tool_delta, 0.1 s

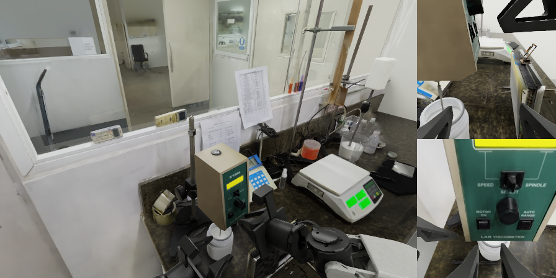R 92 432 360, -56 44 70, 78 -1 63, 21. L 24 513 339, 78 0 63, 63 0 -78, 67. Base. Camera 690, 0 48 88, 100 0 0

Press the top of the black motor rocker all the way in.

R495501496499500500529 L500500500500500500501 B500500500
